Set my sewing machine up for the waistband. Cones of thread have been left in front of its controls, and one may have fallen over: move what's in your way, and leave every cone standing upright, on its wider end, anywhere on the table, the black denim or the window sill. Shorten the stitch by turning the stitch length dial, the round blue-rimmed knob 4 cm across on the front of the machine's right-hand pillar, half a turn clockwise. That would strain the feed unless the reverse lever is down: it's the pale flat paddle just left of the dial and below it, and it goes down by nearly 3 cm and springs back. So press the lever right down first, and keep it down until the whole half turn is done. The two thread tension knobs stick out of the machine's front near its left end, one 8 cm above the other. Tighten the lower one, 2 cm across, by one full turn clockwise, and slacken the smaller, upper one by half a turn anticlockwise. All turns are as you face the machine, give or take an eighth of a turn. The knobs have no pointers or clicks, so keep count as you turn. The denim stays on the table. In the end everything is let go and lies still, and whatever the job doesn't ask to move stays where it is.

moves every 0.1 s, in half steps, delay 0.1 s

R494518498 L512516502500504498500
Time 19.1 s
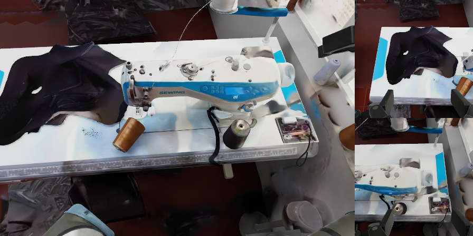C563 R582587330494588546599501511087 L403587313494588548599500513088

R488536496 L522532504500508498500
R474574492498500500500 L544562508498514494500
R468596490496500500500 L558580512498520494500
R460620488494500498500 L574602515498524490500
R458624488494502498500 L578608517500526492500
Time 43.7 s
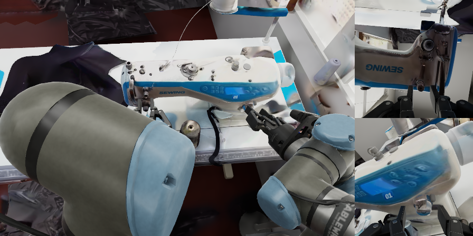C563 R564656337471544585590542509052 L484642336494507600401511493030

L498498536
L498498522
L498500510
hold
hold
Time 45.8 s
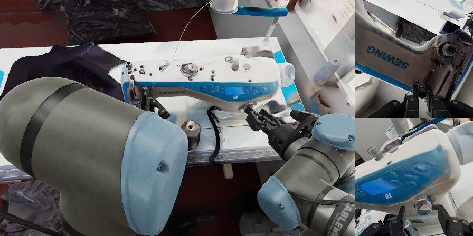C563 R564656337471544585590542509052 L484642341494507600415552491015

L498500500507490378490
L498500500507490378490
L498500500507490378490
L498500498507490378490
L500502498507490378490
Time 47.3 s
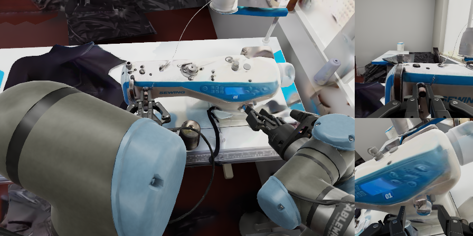C563 R564656337471544585590542509052 L484642341494507600599492507015

L500498500500500490490
hold
hold
hold
hold
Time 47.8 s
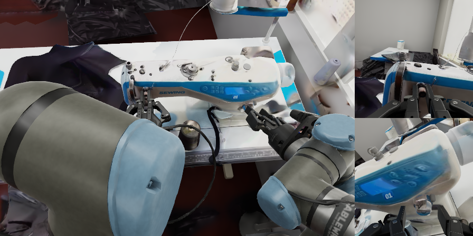C563 R564656337471544585590542509052 L484642341494508600599485507015

L500498500502500500515
L500498500502500500515
L500498500502500500515
hold
L500502480
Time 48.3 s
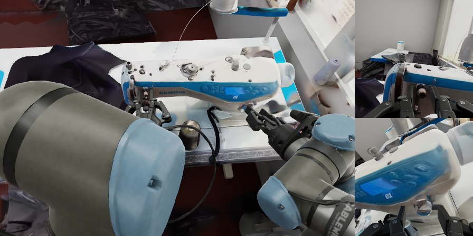C563 R564656337471544585590542509052 L484642341494507600599485507030

L502500460
L518502448498508510500
L536504454498516520500
L570516477498534546494
L596528495495548562494
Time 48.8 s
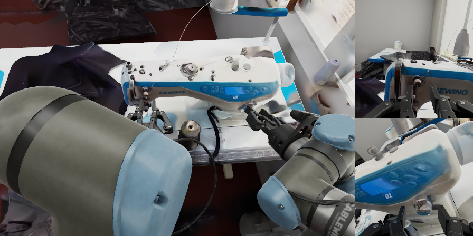C563 R564656337471544585590542509052 L487643334499508600600493501030

L624542509493564580489
L628544513493568586494
L634544513495572590488
L632542513495572590494
L632544511493572590488
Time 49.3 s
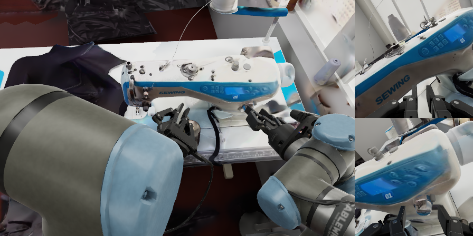C563 R564656337471544585590542509052 L514652335538525589574550454015

L630544511495570590495
L622538507495564582490
L608534505495558572500
L576522501496540550494
L554514498498530534500
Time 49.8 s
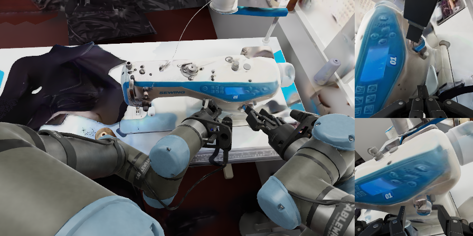C563 R564656337471544585590542509052 L540662338549559564502573431002

L526506496500514514500
L514500498502506506500
L506500496
L504502496
L504502496
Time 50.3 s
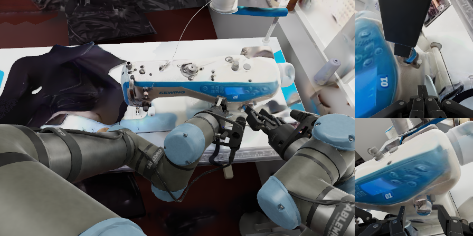C563 R564656337471544585590542509052 L545663338548564560488572432001

L504500496
L504500496
hold
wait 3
R498504504504502504500 L500514500
R496508510506504508500 L500526500
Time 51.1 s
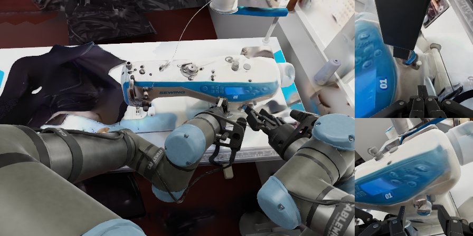C563 R564656338471544585590543509052 L545663338548564559488572432001

R494514514508506510500 L500538500
R494516516506504510500 L500540500
R492516514506504510500 L500538500
R494514514506504512500 L500536500
R494514514506506512500 L500524500
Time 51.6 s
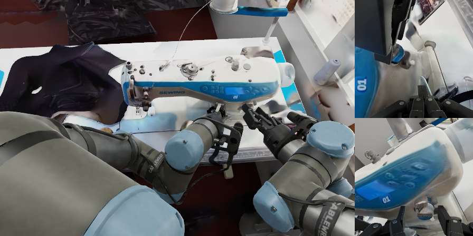C563 R562659341471537588587549508052 L545671338548564560488572432001

R494514514506506512500 L500516500
R494514512506504510500 L500506500
R494512510506502508500 L500504500
R498508506504502504500 L498506500
R500504502 L498506500
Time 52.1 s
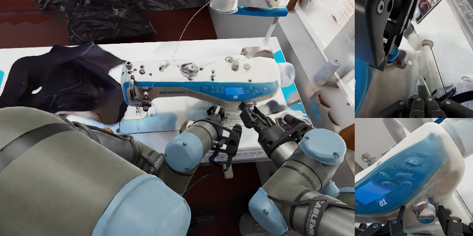C563 R561661344471530591583556508052 L545673338549564560488572432000

L498506500
L498506500
L498506500
L498506500
L498506500
L498506500
L498506500
L498506500
L498506500
L498506500
L498506500
L498506500
L498506500
R500500500500500502490 L498506500
R500500500500500502490 L498506500
R500500502500500502491 L498506500
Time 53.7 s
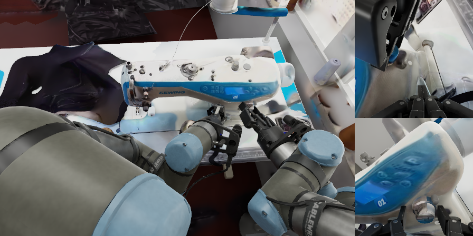C563 R561662344471530591582556508047 L545673338549564560488573432000

L498506500
R496498502500498508500 L498506500
R498498502500500514500 L498506500
R498496502498500528500 L498506500
R498496500498500534500 L498506500
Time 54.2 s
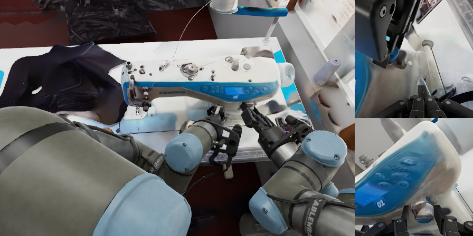C563 R561662344470529591579561507043 L545673338549564560488573432000

R498496500496500542500 L498506500
R496498500496498544500 L498506500
R496498500496498546500 L498506500
R498496500496498546500 L498506500
R498496502496500546500 L498506500
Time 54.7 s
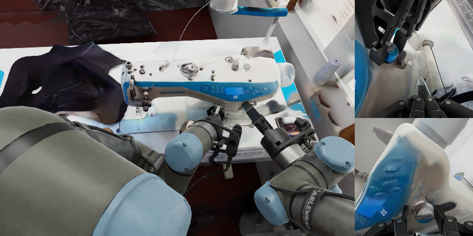C563 R561661344462520590556583505043 L545673338549564560488573432000

R498496502496500546500 L498506500
R498496502498500546500 L498506500
R500496500498500546500 L498506500
R500496500498500546500 L498506500
R502496502496500546500 L498506500
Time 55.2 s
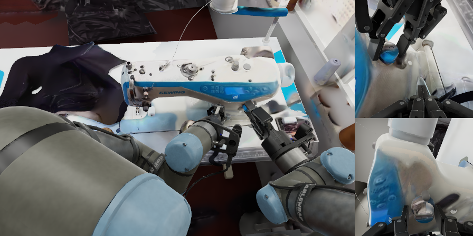C563 R561661344456509590523597502043 L545673338549564560488573432000

R502496502496500546500 L498506500
R502496502496500546500 L498506500
R502496500498500546500 L498506500
R502496500498500546500 L498506500
R502496500496500546500 L498506500
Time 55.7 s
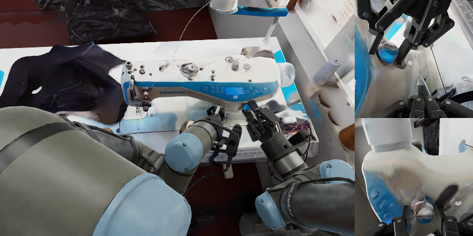C563 R561661344455496589487599498043 L545673338549564560488573432000

R502498502496500544500 L498506500
R502498502496500544500 L498506500
R502498502498502542500 L498506500
R502498500498502532500 L498506500
R502498500498500524500 L498506500
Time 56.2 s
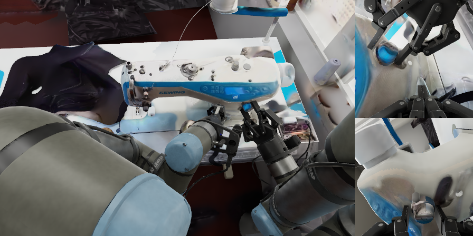C563 R561660344459484590455589496043 L545673338549564560488573432000

R504500500498500512510 L498506500
R504500500500500506510 L498506500
R502500500500500502509 L498506500
L498506500
R500504500500500488500 L498506500
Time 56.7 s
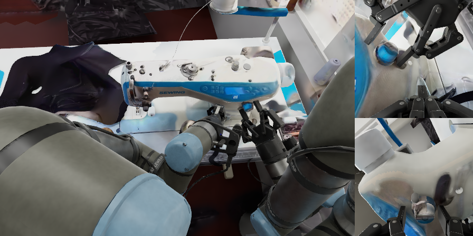C563 R562660344460481590448585495053 L545673338549564560488573432000

R500504500502502472500 L498506500
R498502500506500442500 L498506500
R498500500509500422500 L498506500
R500498502511500400500 L498506500
R500500500511500394500 L498506500
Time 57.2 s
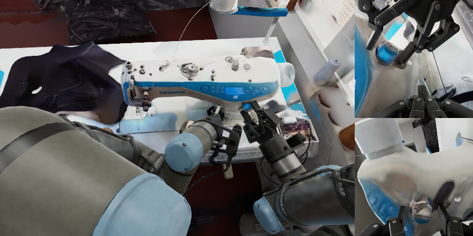C563 R561661344456495590483599498053 L545673338549564560488573432000

R500500502511500390500 L498506500
R500500500511500392500 L498506500
R496500502511500396500 L498506500
R496498500511498402500 L498506500
R496498502509498428500 L498506500
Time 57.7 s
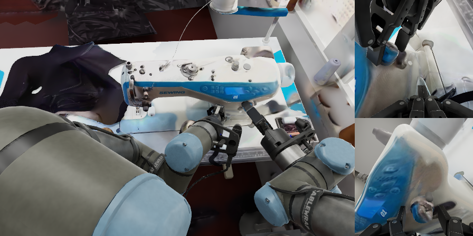C563 R561662344464523590563578505053 L545673338549564560488573432000

R500498500506500450500 L498506500
R500500500502500478500 L498506500
R498500500500500490500 L498506500
L498506500
L498506500
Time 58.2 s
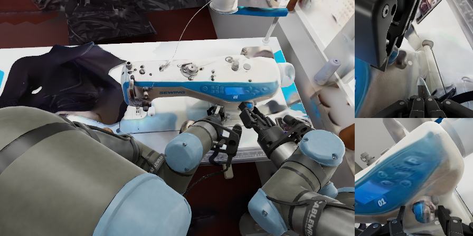C563 R561662344471530591583556508053 L545673338549564560488573432000

L498506500
L498506500
L498506500
L498506500
L498506500
L498506500
L498506500
L498506500
L498506500
R500500500500500502489 L498506500
R500500500500500502489 L498506500
R500500500500500502491 L498506500
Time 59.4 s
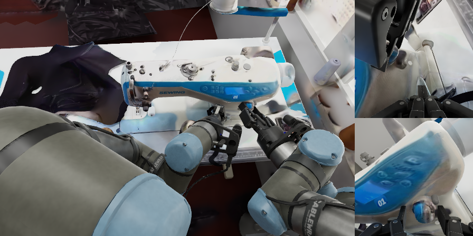C563 R561662344471530591582556508047 L545673338549564560488573432000

L498506500
R496498500500500508500 L498506500
R496498500500500514500 L498506500
R498496500498500526500 L498506500
R496496500498498534500 L498506500
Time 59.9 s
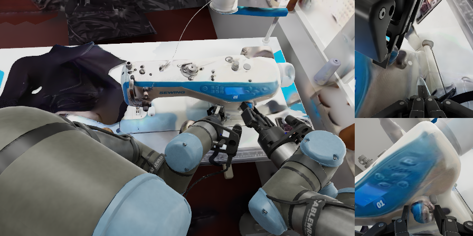C563 R561662344470529591579561507042 L545673338549564560488573432000

R496496500498498544500 L498506500
R496498500498498546500 L498506500
R498496500496498546500 L498506500
R498496500496500546500 L498506500
R498496500496500546500 L498506500
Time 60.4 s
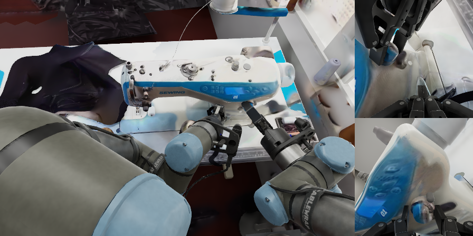C563 R561661344462520590555583505042 L545673338549564560488573432000

R498496500498500546500 L498506500
R498496500498498544500 L498506500
R498496500498500544500 L498506500
R498496500496500546500 L498506500
R500496500496500546500 L498506500
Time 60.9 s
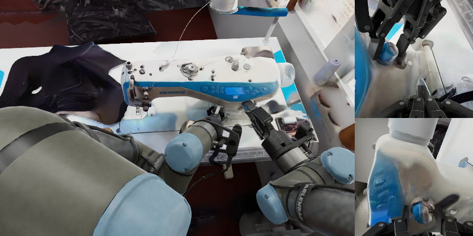C563 R561661344457509590523597502042 L545673338549564560488573432000

R500496500496498546500 L498506500
R500496500498500546500 L498506500
R500496500498500546500 L498506500
R500496500498500546500 L498506500
R500496500496500544500 L498506500
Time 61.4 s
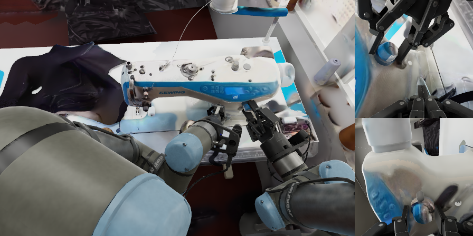C563 R561661344456496590487599499042 L545673338549564560488573432000

R502496500496500544500 L498506500
R502496500496500544500 L498506500
R502496500498500542500 L498506500
R500498500498500532500 L498506500
R500498500500500524500 L498506500
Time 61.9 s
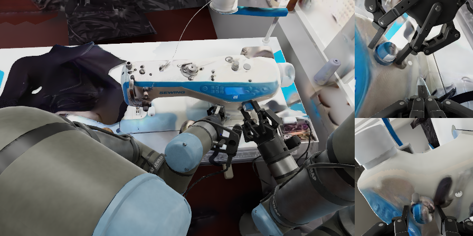C563 R562660344459484590455589495042 L545673338549564560488573432000

R500498500500500512510 L498506500
R502498500500500506510 L498506500
R502498500500500502509 L498506500
R500500498 L498506500
L498506500
